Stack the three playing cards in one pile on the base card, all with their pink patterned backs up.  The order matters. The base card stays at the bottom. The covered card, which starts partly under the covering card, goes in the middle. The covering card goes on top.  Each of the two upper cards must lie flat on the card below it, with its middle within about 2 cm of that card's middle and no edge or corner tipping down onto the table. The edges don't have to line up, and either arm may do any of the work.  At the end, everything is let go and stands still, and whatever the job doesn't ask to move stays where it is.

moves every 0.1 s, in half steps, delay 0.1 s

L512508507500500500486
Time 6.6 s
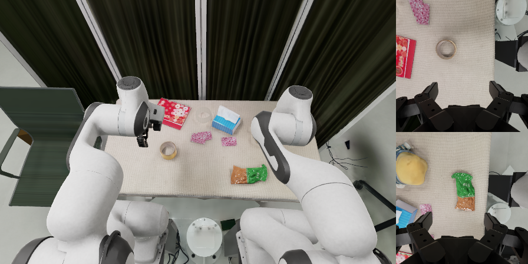C560 R576715358498600498493498400085e568627242 L450712367499600500491500400085e443627248

L522514514500502500486
L552536534500502500488
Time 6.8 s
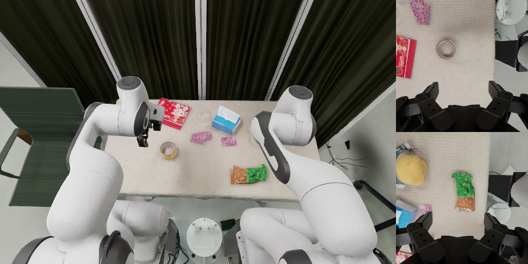C560 R576715358498600498493498400085e568627242 L450712367499600501491501400077e443627248

L580556549498504499500
L613584569496504500500
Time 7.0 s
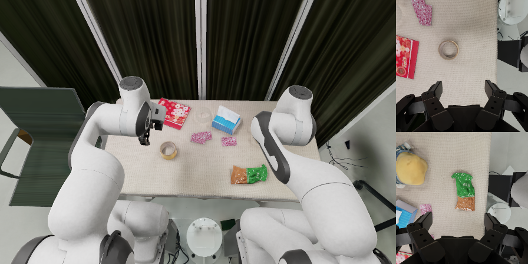C560 R576715358498600498493498400085e568627242 L452713369498600503490503401071e443626250

L630602579492506498500
L639614587490506496500
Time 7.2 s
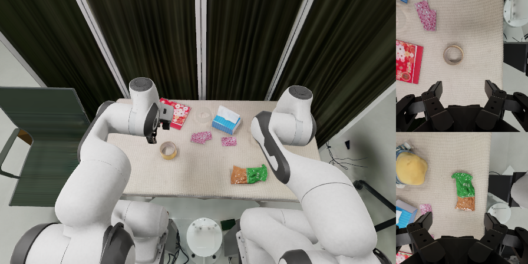C560 R576715358498600498493498400085e568627242 L459717373498600505489504401071e444624256

L640616593490506496500
L635622594490506496500
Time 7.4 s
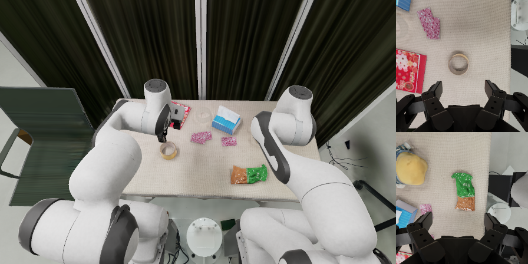C560 R576715358498600498493498400085e568627242 L469725379498600504486504401071e445621266

L631624592490506496500
L624634588490508496500
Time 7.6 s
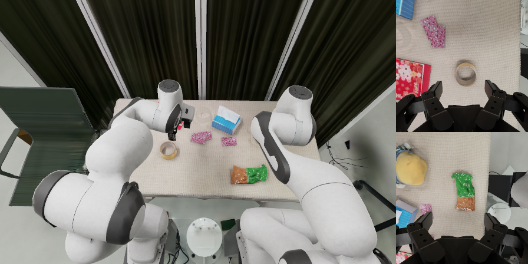C560 R576715358498600498493498400085e568627242 L479733385499600504484503401071e448620279

L619640585492508498500
L606648579493508500500
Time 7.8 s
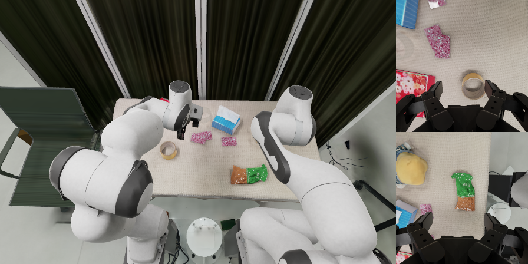C560 R576715358498600498493498400085e568627242 L488741390500600502482502402071e451620292

L598654574495506501500
L581650563496506502500
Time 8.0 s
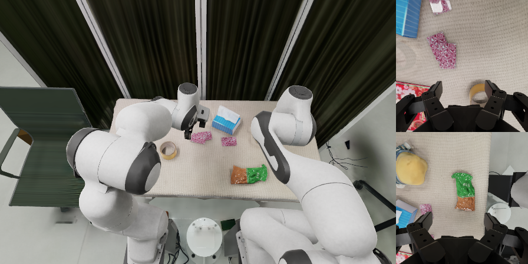C560 R576715358498600498493498400085e568627242 L494748394501600502481502402071e453622302

L570644554497506501500
L551624543
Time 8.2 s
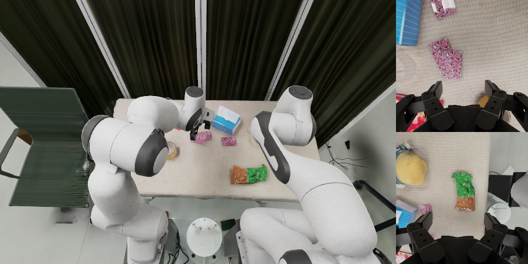C560 R576715358498600498493498400085e568627242 L501761399501600501479501402071e457627316

L537606535
L521578527
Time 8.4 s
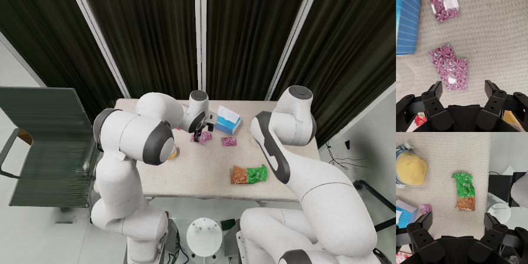C560 R576715358498600498493498400085e568627242 L505770401502600500478500403071e460632324

L513556522
L506534518
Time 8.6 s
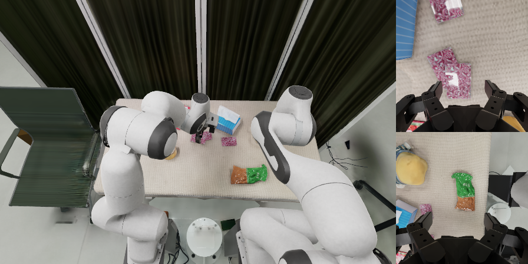C560 R576715358498600498493498400085e568627242 L507776402502600499477500403071e461635329

L503520514
L500514512
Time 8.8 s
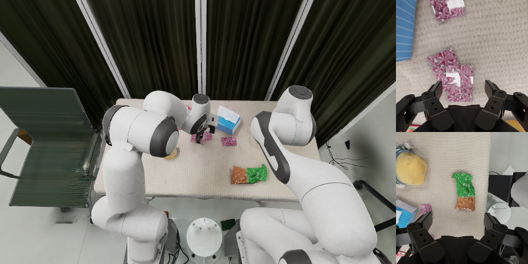C560 R576715358498600498493498400085e568627242 L507778403502600499478500403071e462636330

L501512510
L500512507
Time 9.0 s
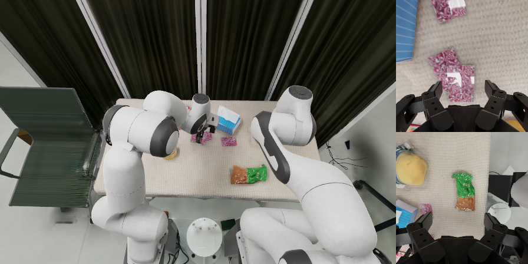C560 R576715358498600498493498400085e568627242 L508778403502600500477500403071e462637331

L501514505
L502512504
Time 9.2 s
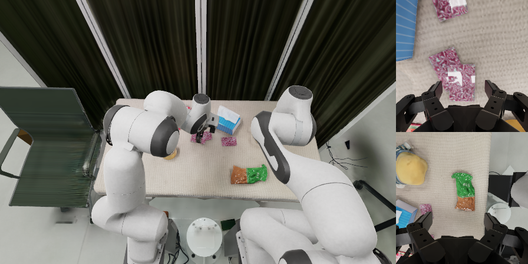C560 R576715358498600498493498400085e568627242 L507778404501600500477500403071e462637331

L501508503
L501504503
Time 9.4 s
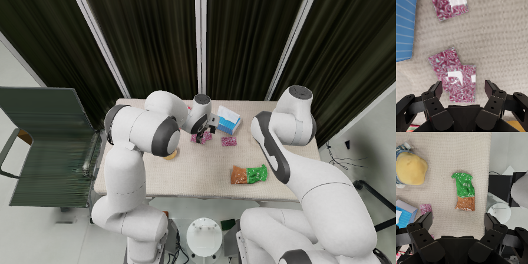C560 R576715358498600498493498400085e568627242 L508779404500600500477500403071e463638331

hold
hold
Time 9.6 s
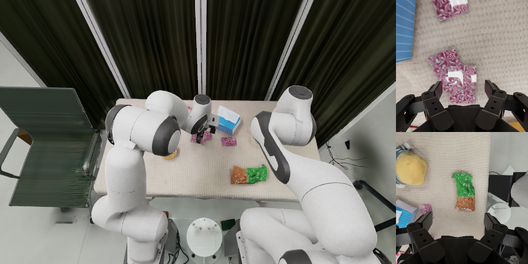C560 R576715358498600498493498400085e568627242 L508780404500600500477500403071e463638332

L498496499
L498496499
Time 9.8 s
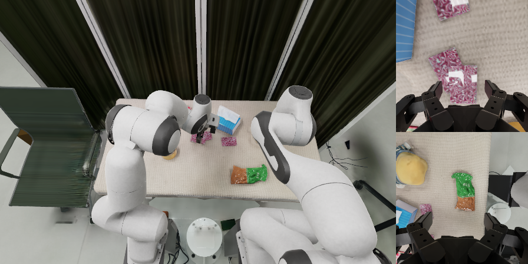C560 R576715358498600498493498400085e568627242 L508780405500600500477500403071e463638332

L499496497
L499498497
L499498497
L499498497
L499498497
L498506499
L500514500
L500526500503502499500
L500538500
L498544499
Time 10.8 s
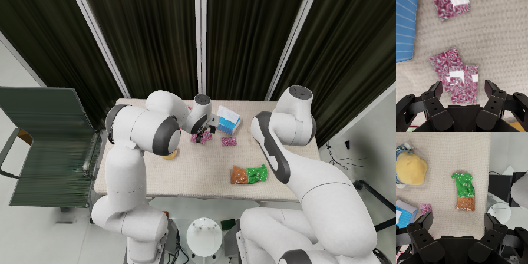C560 R576715358498600498493498400085e568627242 L508780405500600501477501403071e463639333

L498544496
L499536497
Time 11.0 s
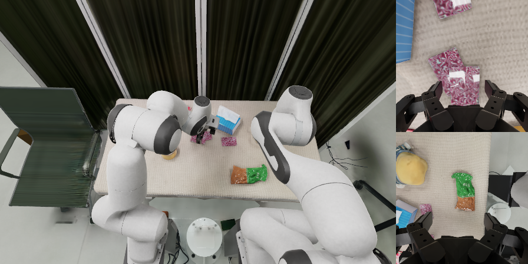C560 R576715358498600498493498400085e568627242 L508783405501600501476502403071e464640334

L501526498
L502516501
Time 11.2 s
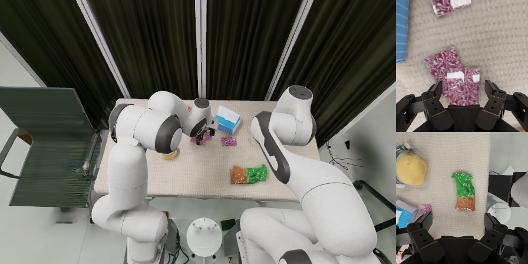C560 R576715358498600498493498400085e568627242 L507785405501600501476501403071e464641335

L502510501
L501508503
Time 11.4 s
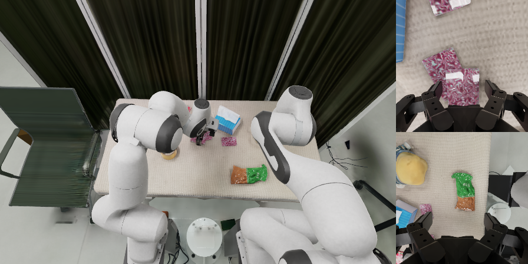C560 R576715358498600498493498400085e568627242 L508786404501600501476501403071e464641335

L501506503
L501506503
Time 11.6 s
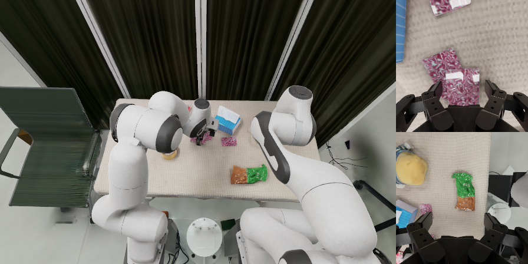C560 R576715358498600498493498400085e568627242 L508786404501600501476501403071e464641335

L501506503
L501506503
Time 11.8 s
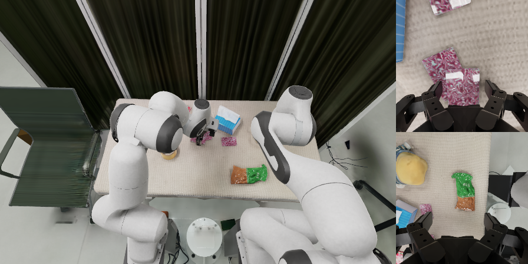C560 R576715358498600498493498400085e568627242 L507787404501600501476501403071e464641336

L501504503
hold
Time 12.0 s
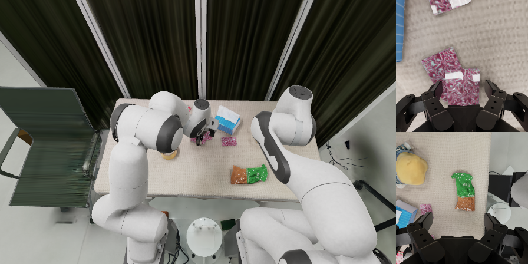C560 R576715358498600498493498400085e568627242 L507787404501600501476501403071e465642336

hold
hold
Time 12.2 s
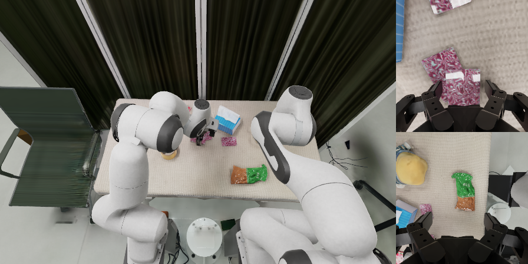C560 R576715358498600498493498400085e568627242 L508787405501600501476501403071e465642336

hold
hold
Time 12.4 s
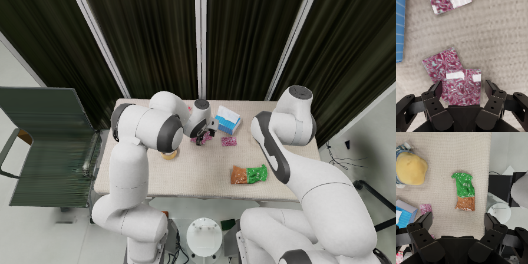C560 R576715358498600498493498400085e568627242 L508787405501600501477501403071e465642336

hold
L501500498502500501460
L501502498502500501460
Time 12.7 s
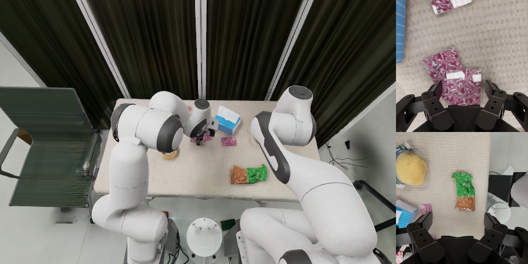C560 R576715358498600498493498400085e568627242 L508787405501600501476502403070e465642336

L501500498502500501460
L499500495500500500460
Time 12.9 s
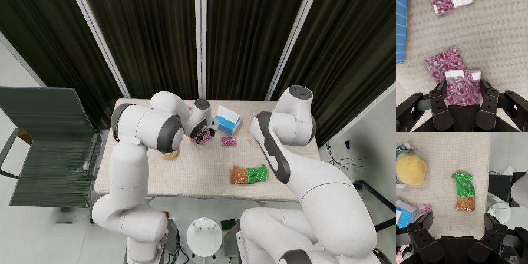C560 R576715358498600498493498400085e568627242 L508787405501600502476502403054e465642336

L497494493498498499460
L499486495498498499460
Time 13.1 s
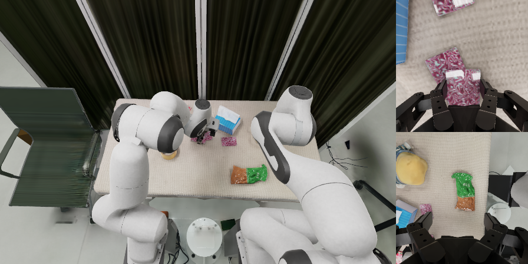C560 R576715358498600498493498400085e568627242 L508787406500600503476503403053e465642336

L513478506498484499460
L527470517497472501490
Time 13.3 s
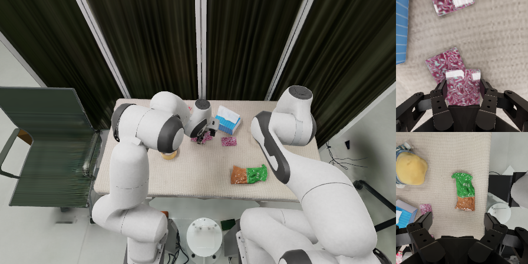C560 R576715358498600498493498400085e568627242 L508787406501600503477503403053e465642336

L536474525496456500490
L544486527493446500490
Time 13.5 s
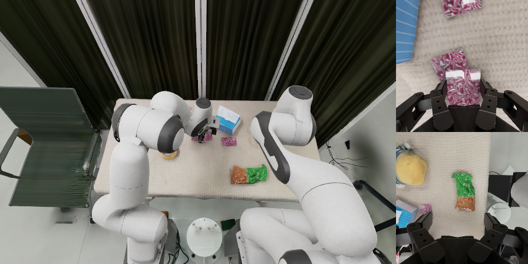C560 R576715358498600498493498400085e568627242 L510785407500600503485503401053e466642336

L535502519492450498490
L524518510492456498490
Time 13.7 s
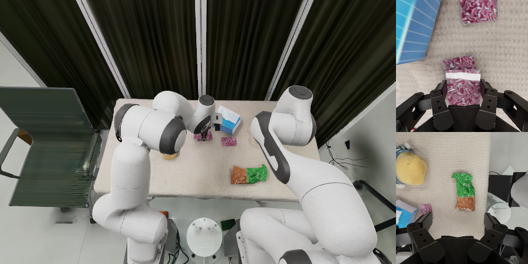C560 R576715358498600498493498400085e568627242 L513783410500600504498504400053e467643336

L513524501492470498490
L505522496491482499490
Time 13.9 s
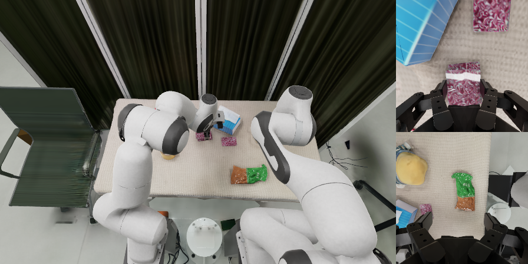C560 R576715358498600498493498400085e568627242 L515784411500600503508503400053e469644336

L502512497494490499490
L504504498494494499490
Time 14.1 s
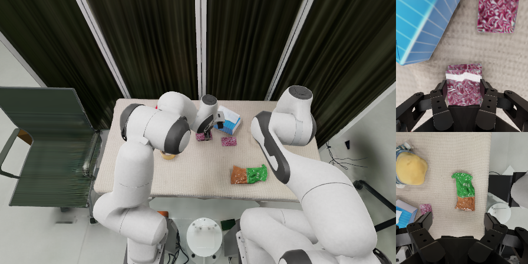C560 R576715358498600498493498400085e568627242 L515786411499600502511503401053e470645337

L503498495495496497490
L504500493495496497490
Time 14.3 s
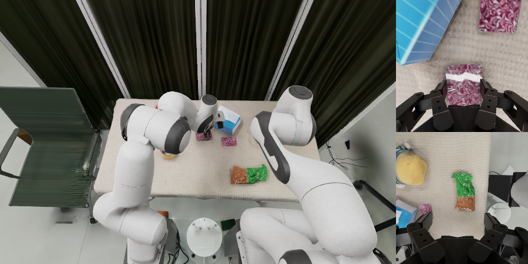C560 R576715358498600498493498400085e568627242 L515787411499600503512503401053e470645337

L504500493494496499490
L504500493494496499490
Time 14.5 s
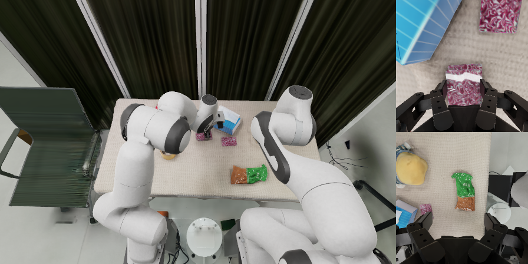C560 R576715358498600498493498400085e568627242 L515787411499600502512503401053e470645337

L504500493
L502500497
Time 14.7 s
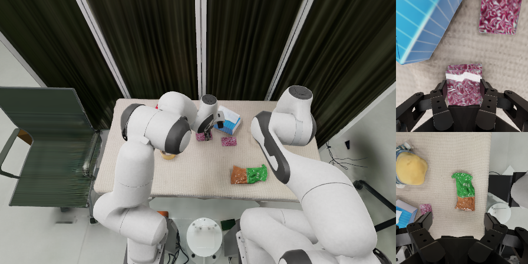C560 R576715358498600498493498400085e568627242 L515787411499600501514501401053e470645337

hold
hold
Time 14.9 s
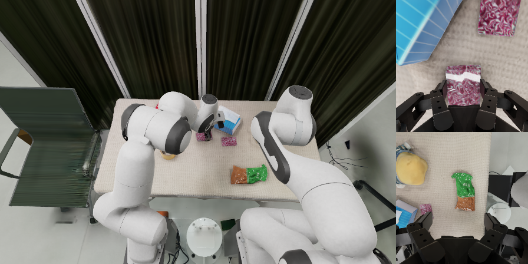C560 R576715358498600498493498400085e568627242 L515787410500600500515500401053e471645337

hold
hold
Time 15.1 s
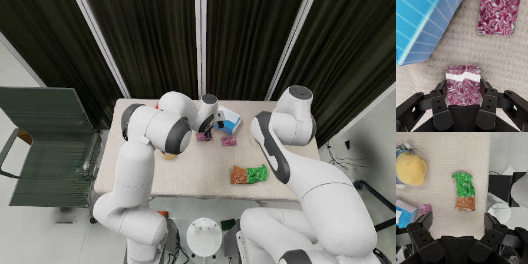C560 R576715358498600498493498400085e568627242 L515787411500600500514500401053e471646337

hold
hold
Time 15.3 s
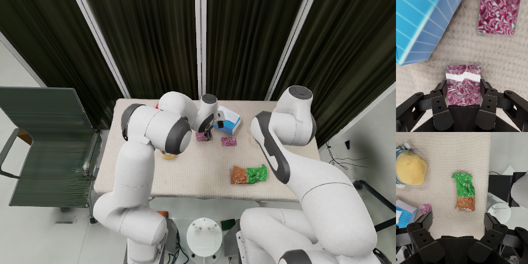C560 R576715358498600498493498400085e568627242 L515787411500600500514500401053e471646337

hold
L498500499501500498519
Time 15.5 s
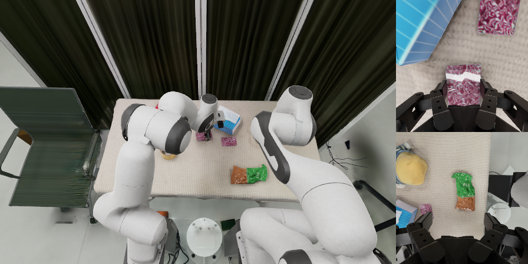C560 R576715358498600498493498400085e568627242 L515787411500600500514500401053e471646337

L498500499501500498519
L497500498501500498519
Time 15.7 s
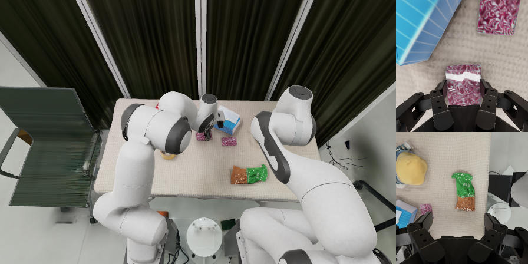C560 R576715358498600498493498400085e568627242 L515787411500600500513500401056e471646337

L494500499500500500513
L482504496
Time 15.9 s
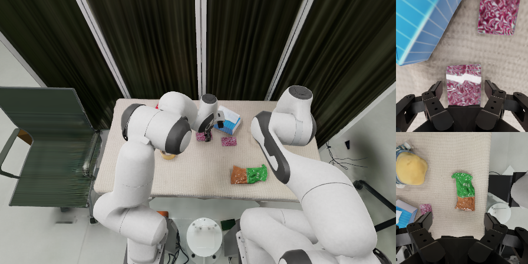C560 R576715358498600498493498400085e568627242 L515787411500600500513500401071e471646337

L470506496
L462508493
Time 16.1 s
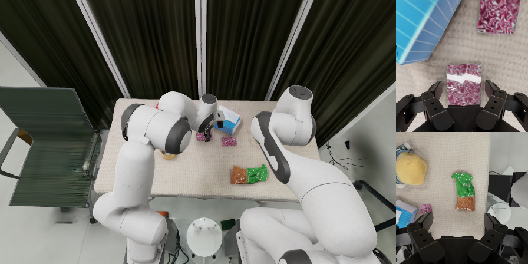C560 R576715358498600498493498400085e568627242 L514787411499600500513500401072e470646338

L458508488
L468504487
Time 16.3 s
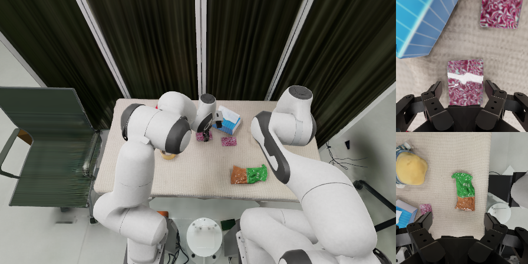C560 R576715358498600498493498400085e568627242 L512787411499600499513500401072e470646338

L480502490
L489498491
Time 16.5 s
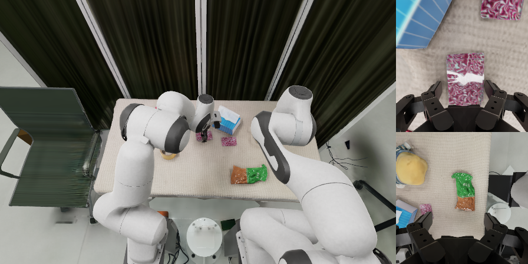C560 R576715358498600498493498400085e568627242 L510788411498600499513499401072e470646338

L494496491
L494496491
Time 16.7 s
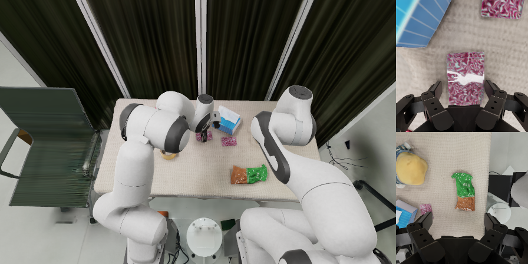C560 R576715358498600498493498400085e568627242 L510788411498600499513499401072e469646338

L494496491
L494496491
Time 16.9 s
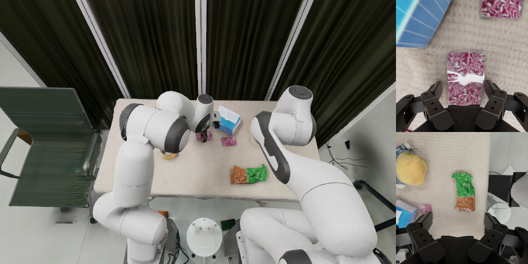C560 R576715358498600498493498400085e568627242 L510788411499600499513499401072e469646338

L494496491
L494496491
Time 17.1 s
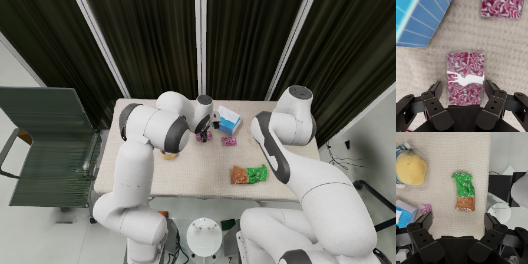C560 R576715358498600498493498400085e568627242 L510788411499600500513500401072e469645338

L495496492
L499496495
